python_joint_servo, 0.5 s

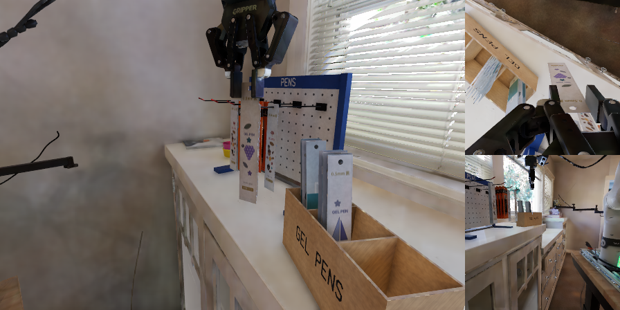R joints -18 -14 -4 -111 -5 95 -29, 433 -203 264, -6 -5 -100, -15 99 -4, 33. Camera 163 -463 272, 66 70 -27, 73 -68 0
arm.servo_j([-0.317, -0.243, -0.069, -1.931, -0.091, 1.663, -0.514])
arm.gripper.move(0.033)

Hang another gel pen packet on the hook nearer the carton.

arm.servo_j([-0.298, -0.293, 0.020, -2.048, -0.018, 1.757, -0.126])
arm.gripper.move(0.019)
